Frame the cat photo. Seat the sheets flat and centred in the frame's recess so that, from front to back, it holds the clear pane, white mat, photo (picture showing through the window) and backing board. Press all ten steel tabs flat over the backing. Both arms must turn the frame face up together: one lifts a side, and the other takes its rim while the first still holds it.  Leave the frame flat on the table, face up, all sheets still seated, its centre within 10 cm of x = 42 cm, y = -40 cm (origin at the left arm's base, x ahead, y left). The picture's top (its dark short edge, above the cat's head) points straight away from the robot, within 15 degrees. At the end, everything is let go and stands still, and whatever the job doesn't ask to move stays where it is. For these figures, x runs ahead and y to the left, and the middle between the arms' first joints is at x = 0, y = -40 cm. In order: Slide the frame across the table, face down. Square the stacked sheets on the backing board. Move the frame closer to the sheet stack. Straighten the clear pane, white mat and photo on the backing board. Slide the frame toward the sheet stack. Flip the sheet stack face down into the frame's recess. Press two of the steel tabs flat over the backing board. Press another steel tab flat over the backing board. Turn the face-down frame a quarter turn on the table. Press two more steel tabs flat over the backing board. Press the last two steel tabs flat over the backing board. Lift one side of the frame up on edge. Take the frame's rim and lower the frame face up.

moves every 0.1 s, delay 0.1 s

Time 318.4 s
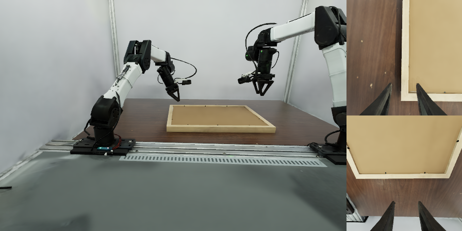C518 R604545469499600499503501600044 L509561510547589499500499400048

L503514502499500497500
L503509503500500497500
L504505505501500497500
L503505503500500497500
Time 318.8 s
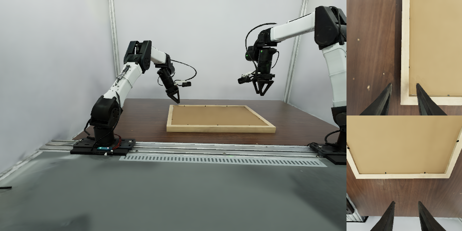C518 R604545469499600499503501600044 L509564509546589499500499400048

L503504502500500497500
L502504502
L502503501
L502501502
